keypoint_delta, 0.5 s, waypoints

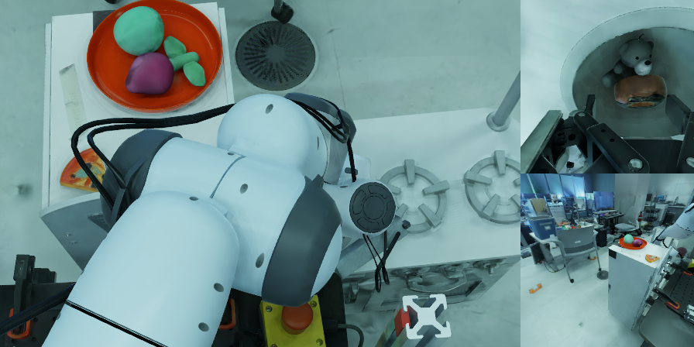R 99 1195 476, -16 92 35, -82 8 -57, 74. Camera 822, 0 91 42, 100 0 0

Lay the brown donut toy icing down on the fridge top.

R514511494447487526466483490
